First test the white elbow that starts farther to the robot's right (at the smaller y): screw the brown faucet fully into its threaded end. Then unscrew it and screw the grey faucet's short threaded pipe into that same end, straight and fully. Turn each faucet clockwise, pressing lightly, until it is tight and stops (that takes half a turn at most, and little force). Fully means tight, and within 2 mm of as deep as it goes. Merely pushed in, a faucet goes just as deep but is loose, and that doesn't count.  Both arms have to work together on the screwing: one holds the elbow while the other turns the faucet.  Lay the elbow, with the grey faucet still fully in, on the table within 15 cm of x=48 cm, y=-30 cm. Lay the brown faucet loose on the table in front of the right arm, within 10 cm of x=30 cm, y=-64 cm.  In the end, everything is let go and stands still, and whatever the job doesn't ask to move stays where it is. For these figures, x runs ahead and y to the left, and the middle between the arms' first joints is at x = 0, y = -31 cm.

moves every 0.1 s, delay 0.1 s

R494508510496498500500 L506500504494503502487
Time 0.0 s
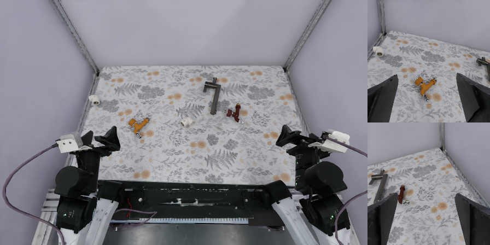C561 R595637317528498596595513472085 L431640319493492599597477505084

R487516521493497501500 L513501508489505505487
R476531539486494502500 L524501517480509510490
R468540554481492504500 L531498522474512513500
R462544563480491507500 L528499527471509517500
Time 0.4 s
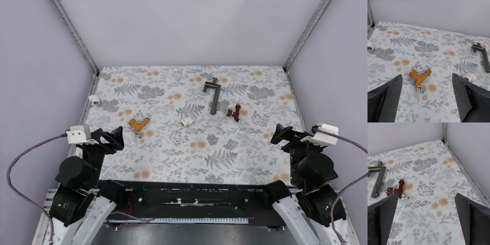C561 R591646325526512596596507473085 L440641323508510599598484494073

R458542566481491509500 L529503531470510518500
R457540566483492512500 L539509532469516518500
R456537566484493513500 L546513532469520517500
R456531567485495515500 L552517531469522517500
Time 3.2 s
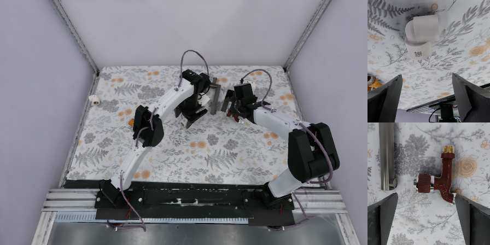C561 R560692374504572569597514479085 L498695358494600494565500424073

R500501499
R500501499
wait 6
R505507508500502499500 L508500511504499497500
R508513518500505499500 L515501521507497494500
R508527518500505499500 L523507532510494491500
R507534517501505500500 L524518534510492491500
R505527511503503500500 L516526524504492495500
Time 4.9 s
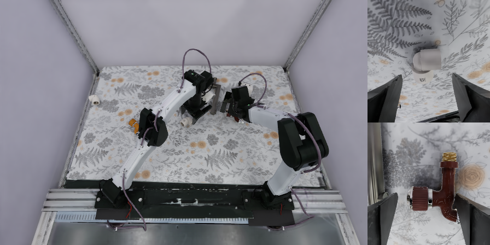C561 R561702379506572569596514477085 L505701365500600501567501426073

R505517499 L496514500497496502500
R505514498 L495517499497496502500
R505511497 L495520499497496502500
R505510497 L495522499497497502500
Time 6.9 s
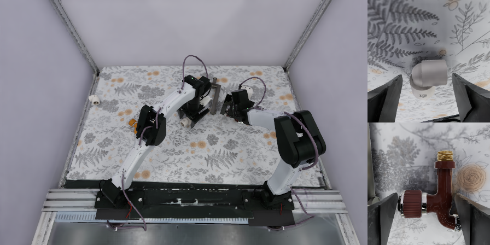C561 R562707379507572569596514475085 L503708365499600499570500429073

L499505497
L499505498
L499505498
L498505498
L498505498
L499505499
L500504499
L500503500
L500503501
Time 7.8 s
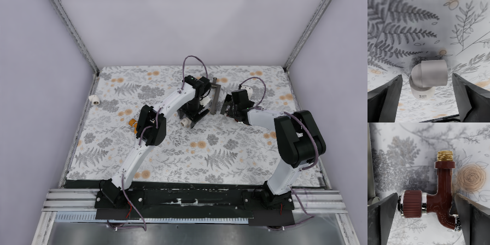C561 R562707379507572569596514475085 L503708364498600498570500429073

R500500500500500500460 L501503502500500500460
R500500500500500500460 L501503502500500500460
R500500500500500500460 L501503501500500500460
R500500500500500500460 L501503501499500500460
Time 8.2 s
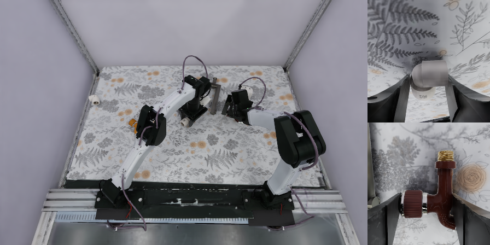C561 R562707379507572569596514475072 L503707365499600499570500429049

R500500500500500500460 L500504500499500501460
R500500500500500500460 L499504500499500501460
R500491500 L504492504502500499490
R500481500 L509481512505500496490
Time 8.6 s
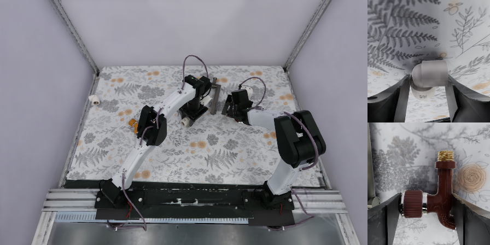C561 R562707379507572569596514475072 L504708365499600499570500429049

R500463500 L511456514510500492490
R500446500 L509435511513500490490
R495431499502497498490 L507442507510491487490
R490421499504495496490 L512447514511482480490
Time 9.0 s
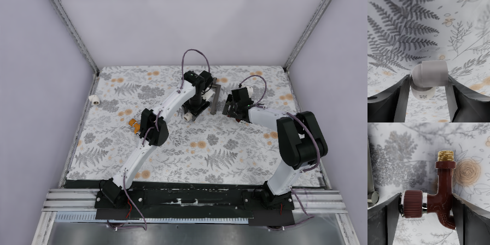C561 R563700378508575566596511475072 L507701370505600507571501429049

R481433490502488490490 L520458525512473473490
R474450479499483484490 L528470536513468467490
R469468471497478479490 L534480549513465463490
R471475469497477477490 L536487553512464461490
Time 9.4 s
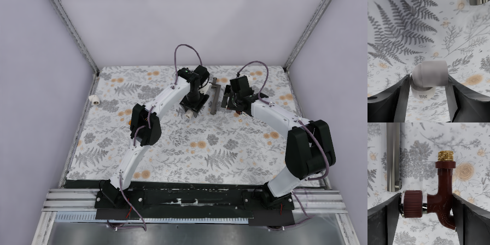C561 R554686372507575565599500490072 L511699375522596517588488454049

R474475472499477476490 L536485552511465459490
R476470477502477477490 L536476550511467457490
R475468479504477477490 L534462550512468454490
R475468480504477478490 L533452551513469452490
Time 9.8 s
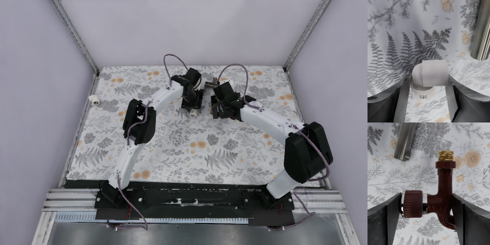C561 R544685363508577563597478514072 L515705384540587529592463485049

R474469480505477478490 L527450546511472451490
R474471481505477478490 L521447543510474450490
R474473481506477477490 L514442537509476449490
R474474482506477477490 L508438532509478448490
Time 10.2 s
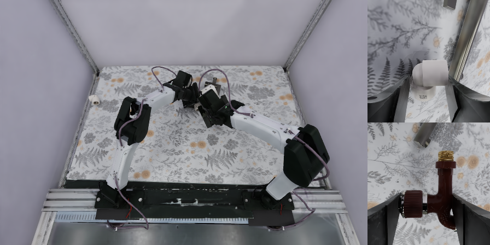C561 R536682356507575565586462534072 L518705391556572542577436507049

R474476484506478477490 L501430522509481447490
R473479486506478477490 L495422515509484446490
R472485494506481478490 L488414504510488446490
R472489500506482479490 L483407497511491446490
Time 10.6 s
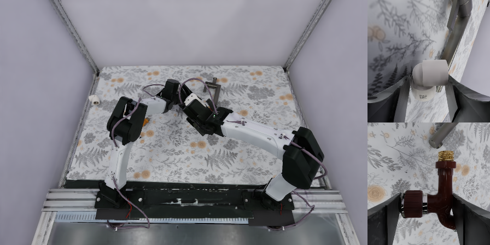C561 R525679349506572570565445552072 L513703393570547555538412527049

R475491515505488485490 L481407488513495450490
R479492526505493490490 L480409482514499454490
R482491531505497495490 L484419481515501462490
R484491530505499497490 L486430481515503470490
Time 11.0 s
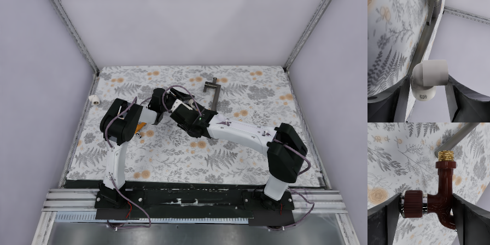C561 R518681354507571570555438557072 L507694388577522560503405531049

R489491526505500499490 L492438486515503479490
R490489524505500500490 L496446490515503485490
R494488517505500500490 L498453494514502490490
R495486514505500501490 L498459495513502493490
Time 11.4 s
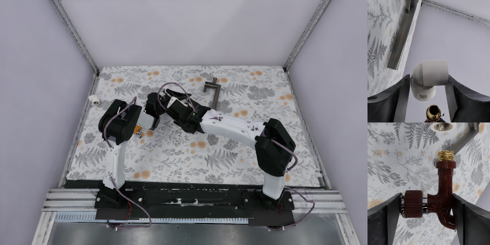C561 R516682358508571570554438557072 L506688387579511560492404527049

R496487510505500501490 L497464495512502494490
R497486510505500501490 L497466495511502495490
R497486510505500501490 L497468495511501496490
R497486510505500501490 L497472497509500497490
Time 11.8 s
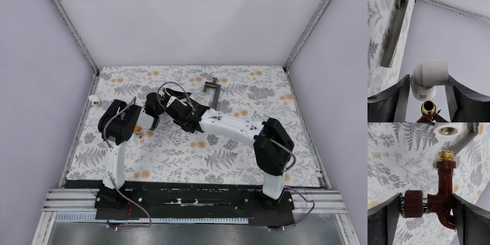C561 R515682358508570571553437557072 L506683386580505560489403522049

R497488509504500501490 L499480499507500498490
R498492506503500501490 L500493500503500499490
R500496503 L500504501
L500508501
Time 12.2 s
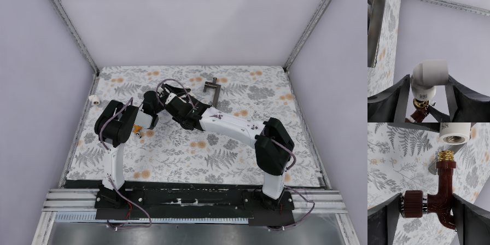C561 R515679360507568573554436555072 L506677386580499560487402516049

L500508501
L500508501
L500508501
L500508501
L500508501
L500508501
L500508501
R499500501501503498490 L500507501
R498499503501505495490 L500507501
R497498504502507493490 L500507501
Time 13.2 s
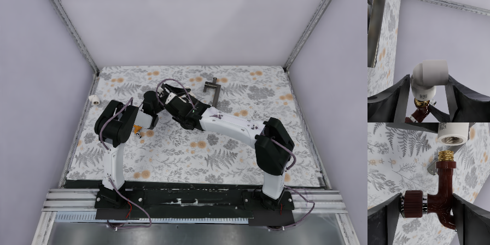C561 R514678362509567574554434553072 L506678386580500560488402517049

R497500503501508492490 L500505501
R501501500500508492490 L500503501
R502501497500508492490
R502501495500505494490
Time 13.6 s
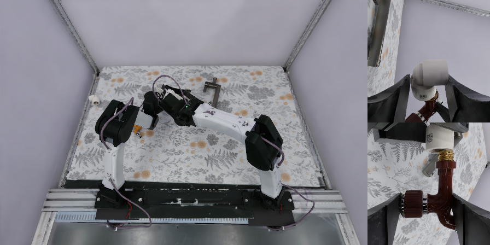C561 R513678365518565574554431548072 L506680386580502560488402519049

R502501493500503495490
R502502491499502496490
R500502492499501497490
R499502493
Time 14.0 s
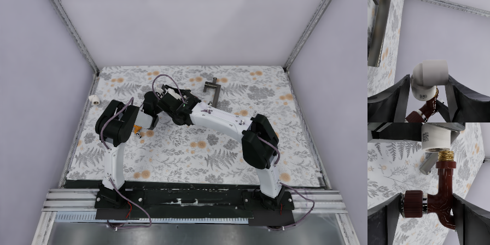C561 R514678364521564574553430547072 L506680386580502560488402519049

R498502494
R499501496
hold
hold
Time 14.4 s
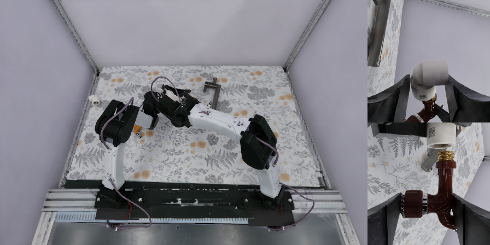C561 R514678363522565573552429547072 L506680386580502560488402519049

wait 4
R500503501
R499506500499499501490
R499508500
R499508500
R499508500
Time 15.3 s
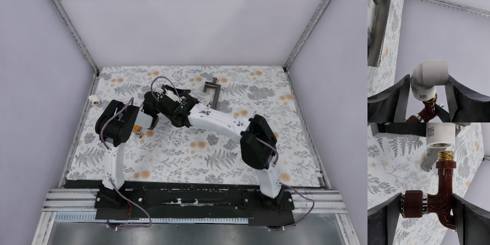C561 R513678363521564573553429547072 L506680386580502560488402519049

R500508499
R500508499
R500508499
R500508499
R501508499
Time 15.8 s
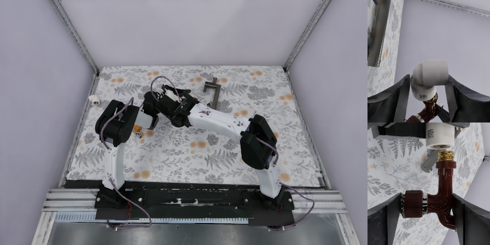C561 R513678363521564574553429546072 L506680386580502560488402519049

R501507498
R501504499
R500502499
hold
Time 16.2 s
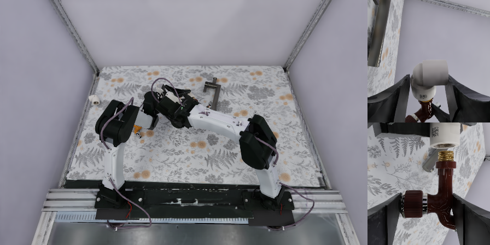C561 R513680363521565573553429547072 L506680386580502560488402519049

hold
hold
hold
hold
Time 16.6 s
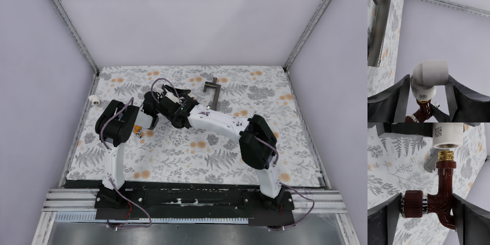C561 R513680362521565573553430548072 L506680386580502560488402519049

hold
R500497502
R500496505
R498497507
R496497509
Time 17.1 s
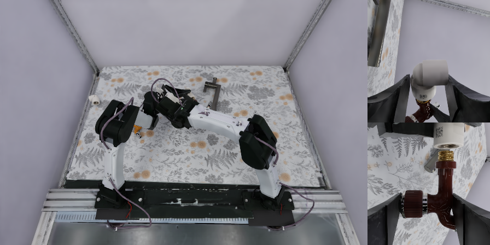C561 R513680362520566573552430549072 L506680386580502560488402519049

R494498511
R493498513
R493498514
R493498513
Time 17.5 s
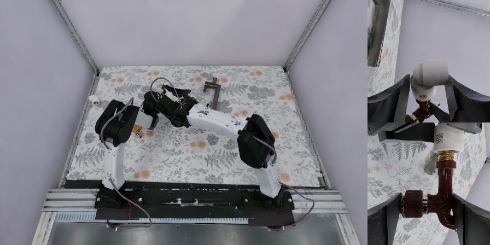C561 R512681364520566573552430549072 L506680386580501560488402518049

R494497511
R496498508 L501498499
R497499506 L501498499
R497498505 L501498499
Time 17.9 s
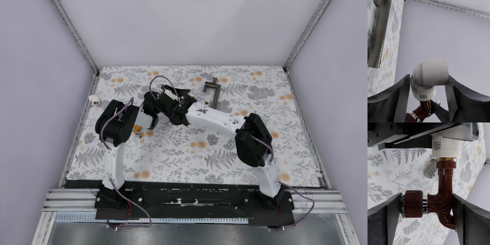C561 R511681366520565573552430549072 L506680386580502560488402518049

R497498505 L501498499
R497498505 L501498499
R498498504 L501498499
R499498502
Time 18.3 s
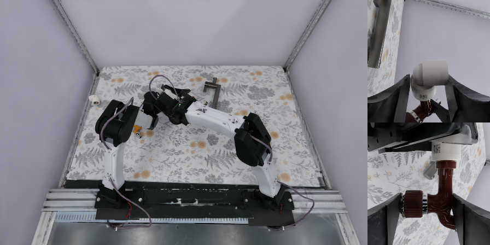C561 R511681367520565573552430549072 L505680386580502561488402518049

R499498501
R499498501
R499498501
R499498501
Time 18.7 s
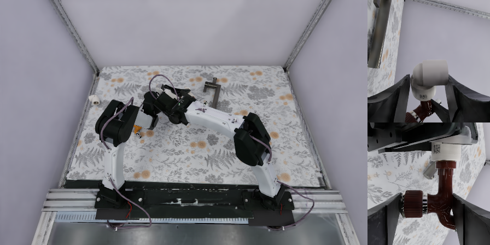C561 R511681367521566573552430549072 L505680386580501561488402518049

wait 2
R498498500498502507490
R498497500495503512490
R497496500491504519490
R497495499489506523490
R498493497487507527490 L501499498
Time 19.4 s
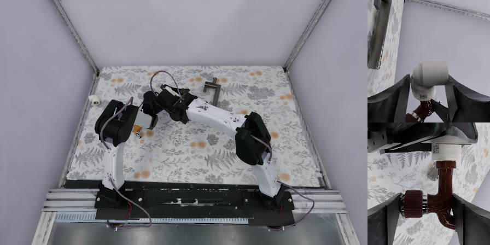C561 R509681368515572568560439552072 L504680387579502562488403519049

R499491496486507528490 L502497497
R499489496486508530490 L503496496502502499490
R499488496485508530490 L503495496503502499490
R499488496486508529490 L503495497503502499490
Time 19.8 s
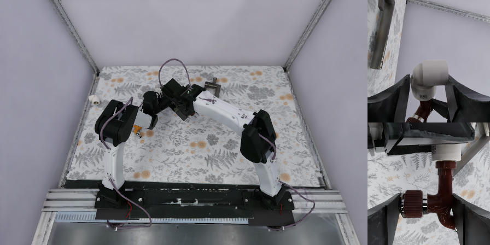C561 R509680368498583556577466554072 L504681387579503561488403520049

R500488497486508529490 L502496497
R500488497486508529490 L502496497
R500488498486508529490 L502496498
R501489498486508529490 L502498498
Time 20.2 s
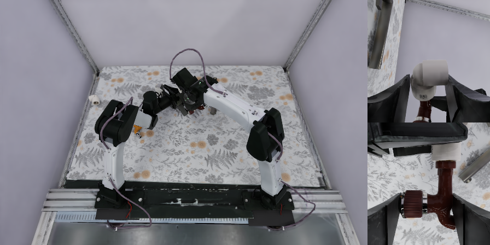C561 R508677368479587544585494552072 L505680387579501561488402518049

R501491499486509528490 L502500498
R501493499486509528490 L502501499
R501493500486509528490
R501493501486508529490
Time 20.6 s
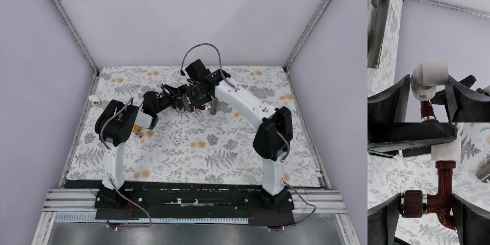C561 R509674368460585534587522545072 L505679386580500560488402517049

R501493502486508528490
R501494502488508526490 L499502501
R501495502489508525490 L499502501
R501496502492506518490 L499502501
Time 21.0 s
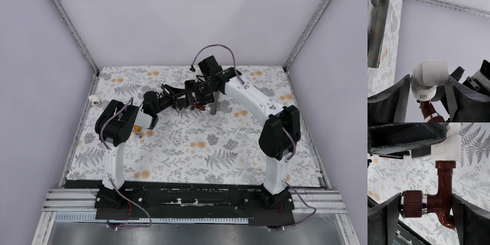C561 R509673368445579527582544537072 L505679386580501560488402518049

R500496502495505512490
R500497502498504507490
R501497502498504506490 L499500502
R501497502498504506490 L499500502
R501497502498504506490
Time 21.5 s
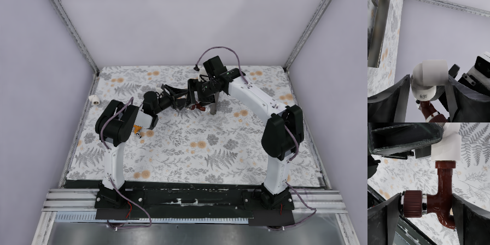C561 R509673368442577526580549535072 L505680386580501560488402518049

R500497502498504506490
R500495502499504505490 L499497501
R500493502499504504490 L499495501
R500492502499503503490 L499494501
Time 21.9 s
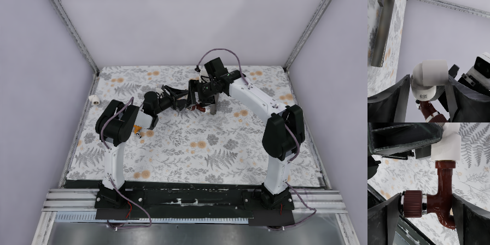C561 R510674368440576526579551533072 L506681386580503560489403520049

R499492502499503503490 L498494501
R499493502500502502490 L498494502
R499494501 L498494501
R499495501 L498495501
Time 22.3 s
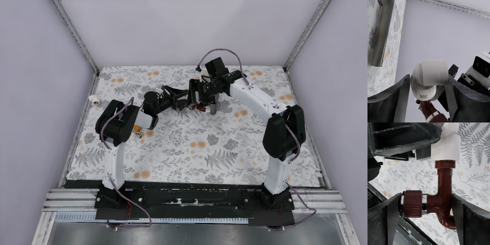C561 R510674368439575526579553531072 L506681386580503559488403520049

R499495501 L498495501
R499496501 L498496501
R499497501 L499497501
R499498501 L499498501
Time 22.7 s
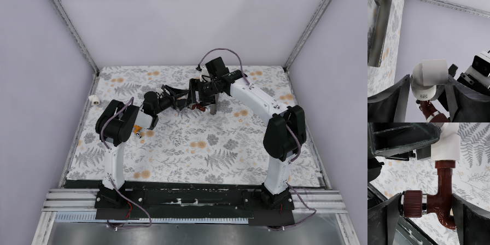C561 R510673368439575526579553531072 L506680386580501559488403519049

R499498501 L499499501
R499498501 L499499501
R500499499503499495490
R501500496506498490490
R500502495509496483490
R500504495513494476490
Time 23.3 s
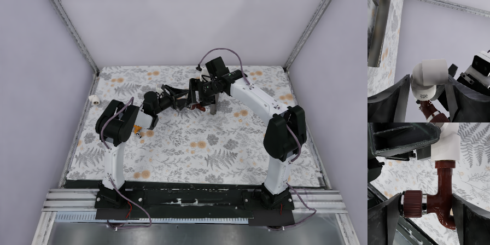C561 R509672368441575529580551532072 L505678386580498560486402516049

R500507494515492470490 L500503501
R504514495517491465490 L500509501497499503490
R507521494518489461490 L502515500494500505490
R509525495518487459490 L502519500493500506490
